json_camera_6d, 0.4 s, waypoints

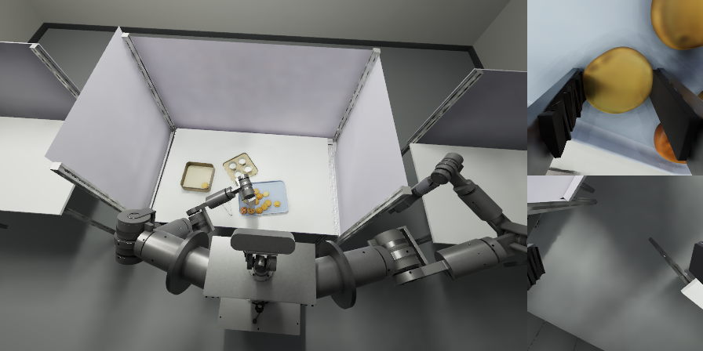R 625 138 1125, -1 45 90, 81 -52 26, 96. L -106 149 1505, -1 45 89, 52 76 -38, 41. Camera 1428, 1 -46 -89
{"right": {"position": [0.625, 0.138, 1.125], "rotation": [-0.584, -0.728, 0.358, 0.812, -0.521, 0.264], "gripper": 0.096}, "left": {"position": [-0.106, 0.149, 1.505], "rotation": [0.851, -0.463, 0.247, 0.524, 0.761, -0.382], "gripper": 0.041}}

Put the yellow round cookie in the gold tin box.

{"right": {"position": [0.625, 0.138, 1.125], "rotation": [-0.584, -0.728, 0.358, 0.812, -0.521, 0.264], "gripper": 0.096}, "left": {"position": [-0.105, 0.129, 1.466], "rotation": [0.852, -0.462, 0.246, 0.524, 0.761, -0.383], "gripper": 0.039}}
